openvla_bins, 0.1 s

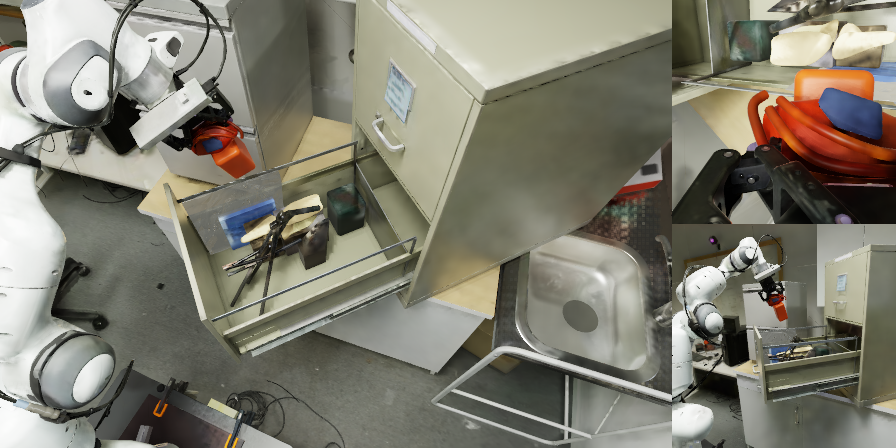R -235 -168 776, 37 35 86, -84 52 15, 70. Camera 1099, -1 -56 -83

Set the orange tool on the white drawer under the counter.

119 124 130 128 125 123 84
